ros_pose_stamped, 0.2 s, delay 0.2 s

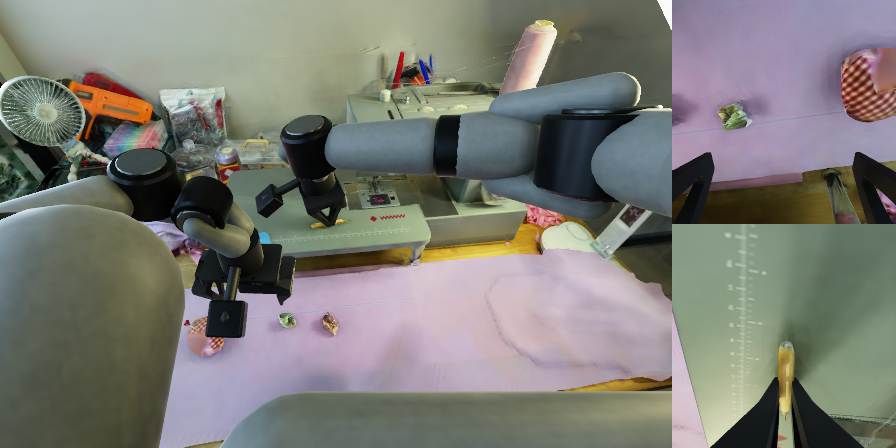R 504 71 103, 3 -19 -98, 96 27 -2, 7. L 344 190 94, -1 3 -100, 1 100 3, 89. Base. Camera 65 60 545, 70 0 -72, 0 -100 0
right_pose: {position: {x: 0.5044, y: 0.0714, z: 0.1035}, orientation: {x: 0.602, y: 0.793, z: -0.064, w: 0.071}}
right_gripper: {position: 0.0073}
left_pose: {position: {x: 0.3440, y: 0.1900, z: 0.0943}, orientation: {x: -0.003, y: -1.000, z: -0.017, w: 0.007}}
left_gripper: {position: 0.0892}
base: {forward: 0.0000, left: 0.0000, turn_left: 0.000}

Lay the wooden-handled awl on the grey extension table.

right_pose: {position: {x: 0.5087, y: 0.0732, z: 0.1016}, orientation: {x: 0.600, y: 0.794, z: -0.063, w: 0.079}}
right_gripper: {position: 0.0264}
base: {forward: 0.0000, left: 0.0000, turn_left: 0.001}
